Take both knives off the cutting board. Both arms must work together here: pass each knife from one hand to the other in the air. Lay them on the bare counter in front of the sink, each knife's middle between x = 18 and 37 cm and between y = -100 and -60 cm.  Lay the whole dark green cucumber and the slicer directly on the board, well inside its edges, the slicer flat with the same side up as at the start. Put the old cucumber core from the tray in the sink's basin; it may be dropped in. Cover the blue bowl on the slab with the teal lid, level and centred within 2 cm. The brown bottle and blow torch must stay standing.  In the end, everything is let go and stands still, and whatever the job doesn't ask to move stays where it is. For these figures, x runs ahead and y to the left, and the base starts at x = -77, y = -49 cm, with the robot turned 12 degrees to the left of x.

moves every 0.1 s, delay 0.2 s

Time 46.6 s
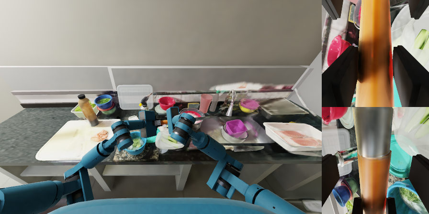C535 R513622382482571569512571430062e578619311 L502622381557552563512571430027e409632304 E500536

hold
hold
R500500500500500500460
R500500500500500500460
R500500500500500500460
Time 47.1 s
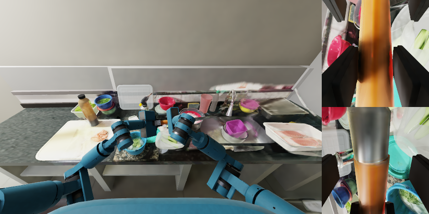C535 R513622382483571568512571430055e578620311 L502622381557552563512571430027e409632304 E500536

R500499500500500500467
R500499500500500500475
R500500500500500500475
R500500500500500500475
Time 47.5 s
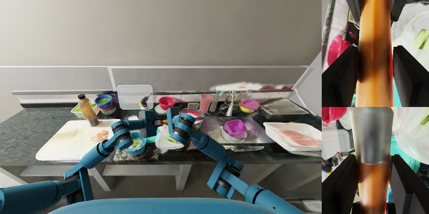C535 R514622382483571569512571430026e578620311 L502622381557552563512571430027e409632304 E500536

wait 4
L500499500499500500516
L500499500500500500516
L500499500500500500511
hold
hold
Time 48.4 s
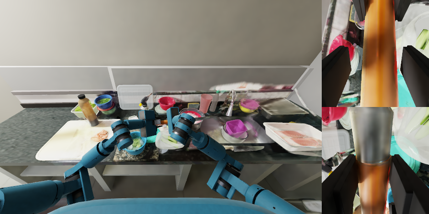C535 R514622382483571569512571430026e578620311 L501622381557552564513571431043e409632304 E500536

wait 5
L494493492e498501498
L482482478e495504496
L480481477501500500500e494505495
L490490489e497503497
L498498498
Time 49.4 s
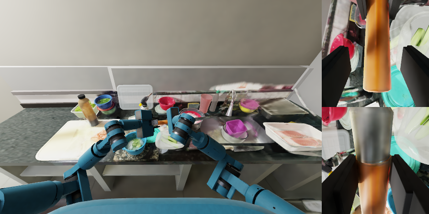C535 R514622382483571569512571430026e578620311 L497617375557552563513571430043e409632304 E500536

hold
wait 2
R504500502e502501499
R518502509499502499490e505502499
R536505516497505498490e508503500
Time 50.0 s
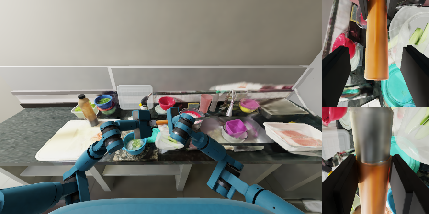C535 R514622382483571569512571430026e579620311 L495616374557552564513571431043e408633303 E500536

R552508521495506497490e511504499
R566513522493507496490e513505499
R577519520490508496490e515506498
R586526515488508496490e516507498
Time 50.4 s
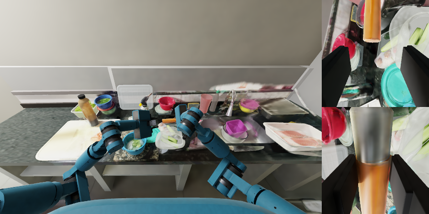C535 R532625390490575566510566426026e583622311 L495616374557552564513571431043e408633303 E500536

R591532506486508497490e518509496
R592539496484507499490e519509495
R588544486483505501490e518510494
R581547476482504502490e517510494
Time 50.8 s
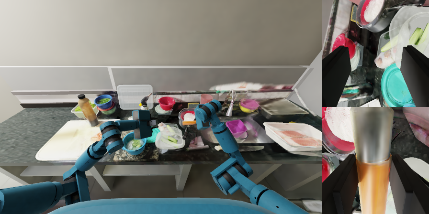C535 R570638396502587550505550414026e590625309 L495616374557552564513571431043e408633303 E500536

R572548468482503505490e516509494
R561547463483501507490e515508494
R548543461484499508490e513507494
R537538461486499509490e511506495
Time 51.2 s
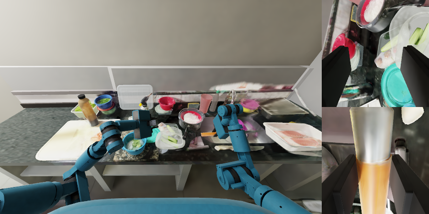C535 R604658385500597525501525403026e597630307 L495616374557552564513571431043e408633303 E500536

R527532465489499509490e509506495
R519525471492498508490e508505496
R511518478494499506490e505503497
R506510487496500504490e503501498
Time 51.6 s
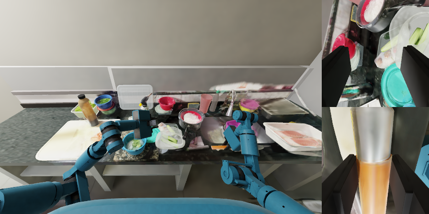C535 R619674369487599505502505400026e601633305 L495616374557552564513571431043e408633303 E500536

R502503496e501500500
hold
hold
hold
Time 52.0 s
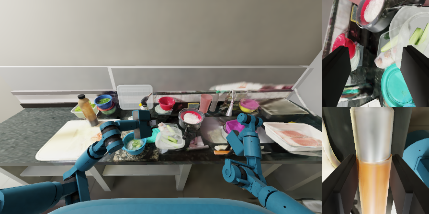C535 R622679364482598500503500400026e603634304 L495616374557552564513571431043e408633303 E500536

hold
R500508500e500503496
R500524500e500508491
R500527499e501508490
R500513498e500504494
R500502499
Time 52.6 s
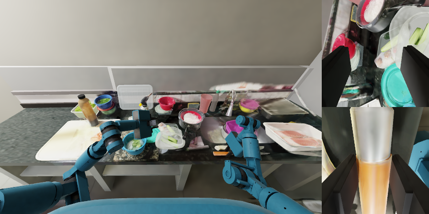C535 R622685364482598500503500400026e603635302 L495616374557552564513571431043e408633303 E500536

hold
hold
hold
R500499500500500500514
R500499500500500500513
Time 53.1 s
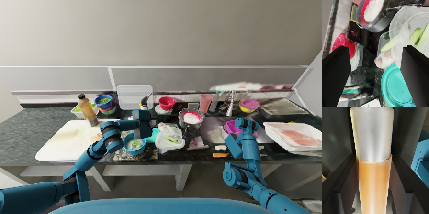C535 R622687364482598499503499400026e603636301 L495616374557552564513571431043e408633303 E500536

R501500500500500499508
hold
hold
hold
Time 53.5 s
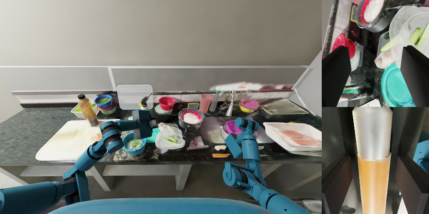C535 R622687364483599499503499400038e603636301 L495616374557552564513571431043e408633303 E500536

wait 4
R500484500e500495505
R500455500e500486515
R500451500e500484517
R500476502e500491509
R500496502
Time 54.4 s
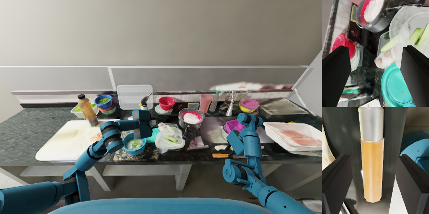C535 R622675364483599499503500400038e603633304 L495616374557552564513571431043e408633303 E500536

hold
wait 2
L499501501499499500500e499500500
L495506506497497499500e499498502
L490511513493493499500e498496503
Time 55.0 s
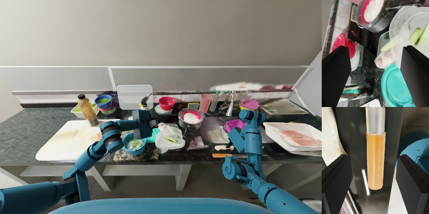C535 R623672364483599500503500400038e603631306 L495616374557552564513571430043e408633303 E500536

L484516519490489499500e500493507
L479518524488485498500e499492508
L472522527485482498500e498490509
L467525528484479497500e498489510
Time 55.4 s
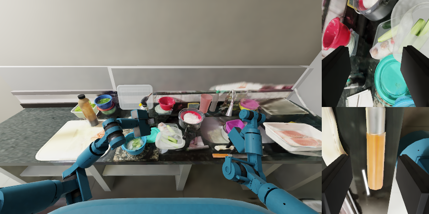C535 R623672364483599500503500400038e603631306 L490622380549559564524561425043e407631305 E500536

L463526528483476496500e497488510
L458526527482474496500e498486511
L455525524482471495500e498485512
L453525520482469494500e497485512
